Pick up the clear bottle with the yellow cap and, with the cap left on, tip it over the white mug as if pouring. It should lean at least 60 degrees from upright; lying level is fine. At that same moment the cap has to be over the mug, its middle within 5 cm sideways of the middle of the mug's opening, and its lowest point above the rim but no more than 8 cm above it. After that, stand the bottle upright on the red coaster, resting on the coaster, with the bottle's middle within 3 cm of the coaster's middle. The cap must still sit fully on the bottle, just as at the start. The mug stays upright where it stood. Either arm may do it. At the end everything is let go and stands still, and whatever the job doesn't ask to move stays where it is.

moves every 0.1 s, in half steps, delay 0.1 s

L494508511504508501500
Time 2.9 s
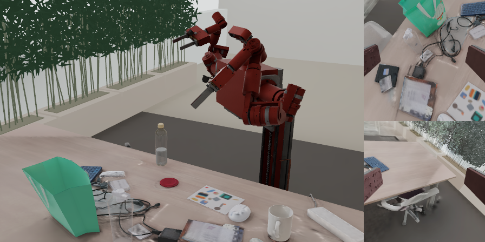C520 R494596820412533465456476587094e552616893 L512614591429568479499529596094e563616569

L490516516508512503500
L481528534513522505500
L471538549517532506500e533562474
L467544561519538507500e535576479
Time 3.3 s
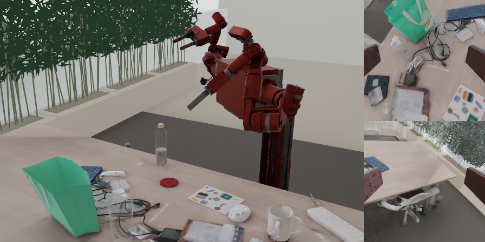C520 R494596820412534465456476587094e552616893 L509618598425566495514523596094e564624568

L465548568523540508500
L465550572523542508500
L466554575521542508500
L466558577523540508500
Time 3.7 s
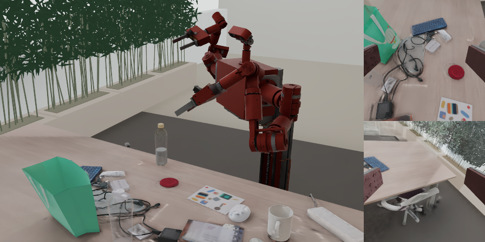C520 R494596820412533465456476587094e552616893 L501628615425559530544512589094e570642566

L466562581523542506500
L468568582521542506500
L470570583521540506500
L470576583521538506500
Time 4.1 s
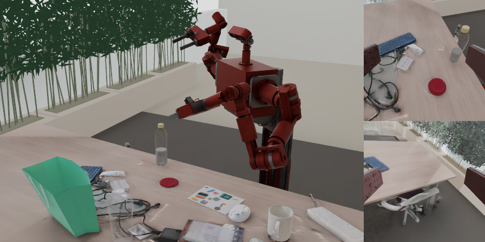C520 R494596820412533465456476587094e552616893 L494640633436547561571504570094e572662573

L470580583519538505500e492572563
L472584583518536504500e486562567
L475588587518536504500
L476594585516532504500
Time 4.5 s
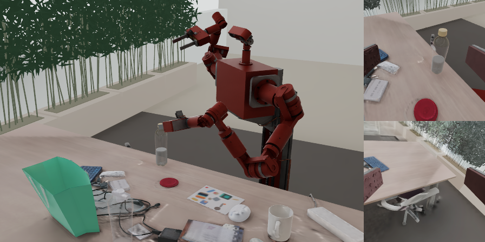C520 R494596820412533465456476587094e552616893 L488656652456534583589501547094e570676586

L476596583514528503500
L479598582512526502500
L479600582510524502500
L483590570506516500500
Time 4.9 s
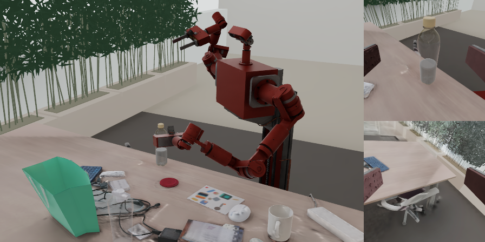C520 R494596820412533465456476587094e552616893 L483677671474523594597502526094e565682600

L488576557504510499500
L491556537
L493540525
L497522508
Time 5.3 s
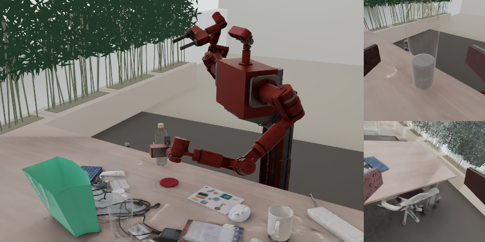C520 R494596820412533465456476587094e552616893 L481690683481520596598502519094e561684609

L501510498
L499508496
L499506496
L500506494
L499504496
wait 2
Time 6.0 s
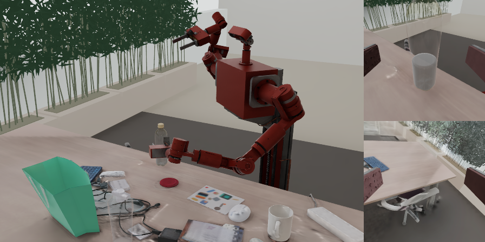C520 R494596820412533465456476587094e552616893 L480692684481520596598502519094e561684610

hold
L497510514
L494518528
L492524546
L490530558
L489526564
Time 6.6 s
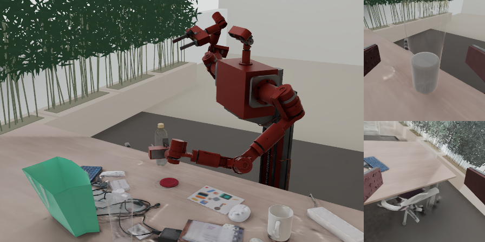C520 R494596820412533465456476587094e552616893 L478696690481520596598501520094e560685614

L489520564
L489514560
L491512554
L493508536500502500460
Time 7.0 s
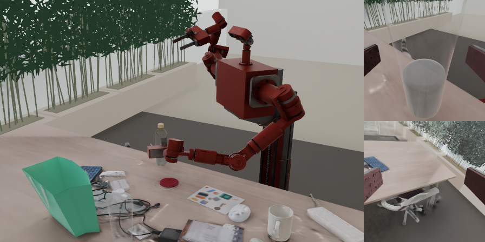C520 R494596820412533465456476587094e552616893 L476701704481520596598501520094e558685622

L496506522500502500460
L498500510500500500460
L499500502500500500460
L500500500500500500460
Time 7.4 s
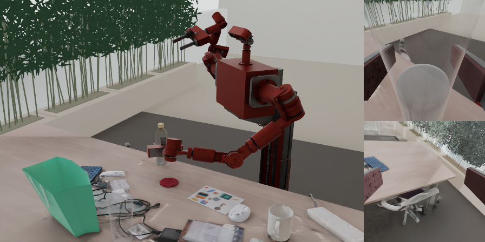C520 R494596820412533465456476587094e552616893 L476702708481520596598500519060e556684626

L500500500500500500460
L500484494500498500460
L502466488500494500490
L509456457500488500490
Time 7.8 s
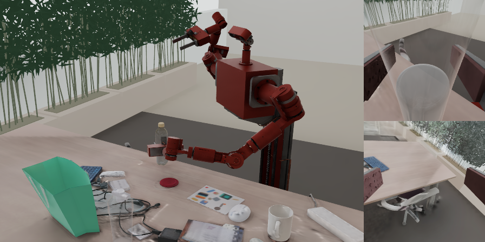C520 R494596820412533465456476587094e552616893 L476700707481521596598500520060e558685624

L515452429499486502490
L524460404499482502490
L531468390500480500490
L537476386500480500490
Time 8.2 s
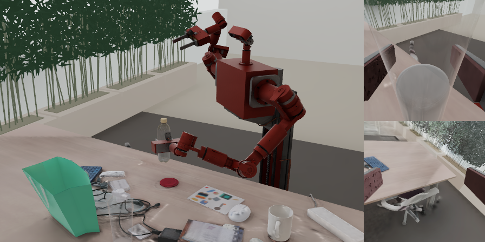C520 R494596820412533465456476587094e552616893 L480690691470520593595501531060e568690614

L541480387500480500490
L547486389500480500490
L550490391500480500490
L555492395500482500490
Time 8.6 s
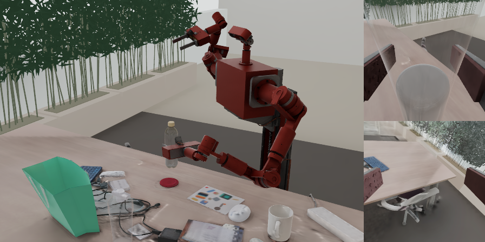C520 R494596820412533465456476587094e552616893 L489686667456520587589501545060e586694601

L558492398500482500490
L564496400501480498490
L568498399501480498490
L573496403500480500490
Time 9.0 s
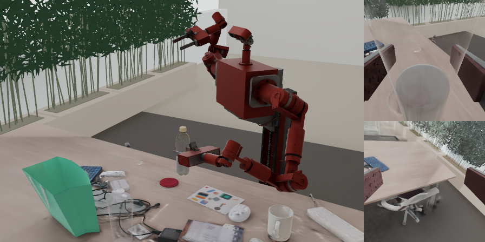C520 R494596820412533465456476587094e552616893 L502684645444520580582501557060e607694591

L576500406500480500490
L581502412501482498490
L584504416501480498490
L590506422501480498490
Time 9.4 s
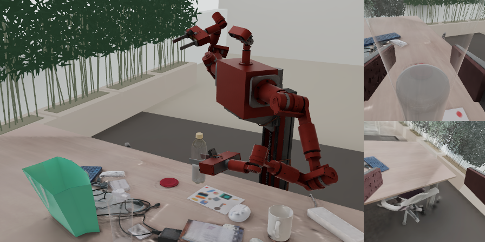C520 R494596820412533465456476587094e552616893 L519683624432520571573501569060e632689587

L594504423500482500490
L598504429500482500490
L600506434501480496490
L605506440503480497490e584474569
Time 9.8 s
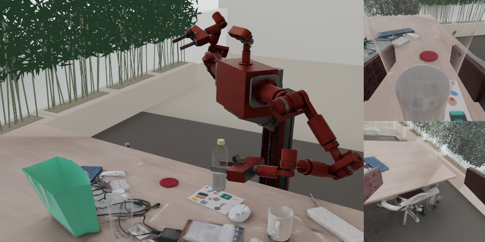C520 R494596820412533465456476587094e552616893 L539683608423520560562502579060e656679593

L608504443502480501490e571482579
L608506448500480500490
L608504454501480498490
L612502460503480499490
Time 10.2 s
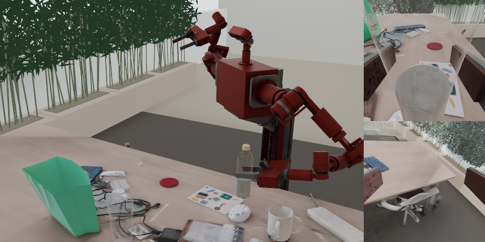C520 R494596820412533465456476587094e552616893 L562684596415520548549501587060e671674608

L617504464502480501490e531488577
L601504473500482500490e518494566
L585502482500486500490
L560500486500490500490
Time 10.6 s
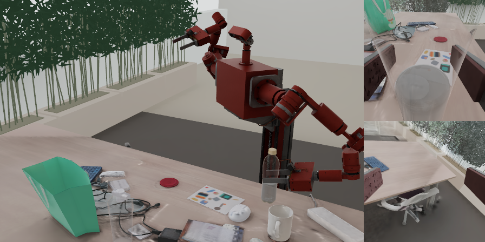C520 R494596820412533465456476587094e552616893 L584685588409520536537501593060e679670623

L539500491500492500490
L518500496
hold
hold
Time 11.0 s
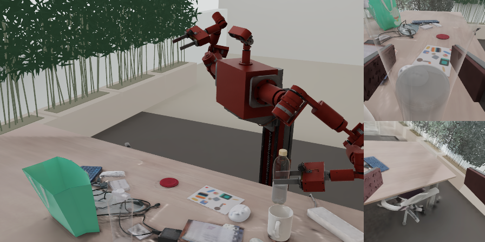C520 R494596820412533465456476587094e552616893 L592685587407521532533501595060e681667627

hold
L500498500507500498490
L503498499515500495490
L504500495526500492490
L504502495536500490490
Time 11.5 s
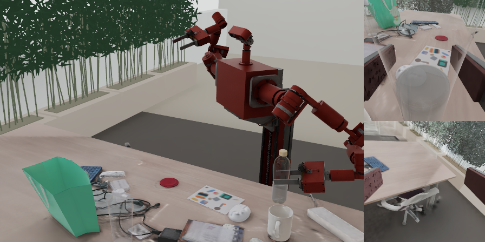C520 R494596820412533465456476587094e552616893 L592685586408520533532492594060e681666625

L506502496542502485490
L506504494546502485490
L506504494547500483490e498492465
L506506494547500483490e494496470
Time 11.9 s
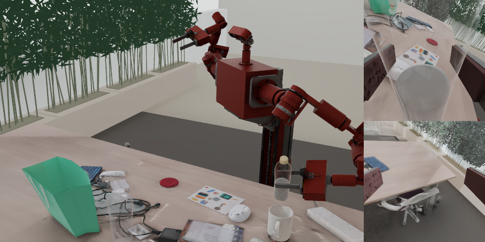C520 R494596820412533465456476587094e552616893 L593686585410518540530459586060e682662617

L504508495546500485490
L504508495546500485490
L504506495546500485490
L503506497546500485490
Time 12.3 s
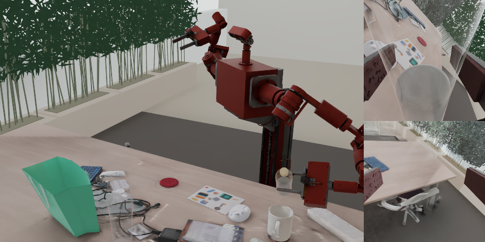C520 R494596820412533465456476587094e552616893 L595688584412514545522428565060e682660611

L503508497546500485490
L504510495547500483490
L501506496541502487490e488510481
L501504498534502489490e488514487
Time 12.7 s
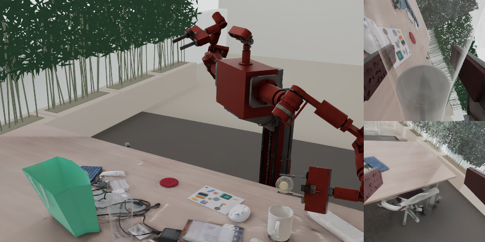C520 R494596820412533465456476587094e552616893 L595689583413507549512407536060e680659605

L501504498524500492490
L503502499517500495490
L501500498507500498490
hold
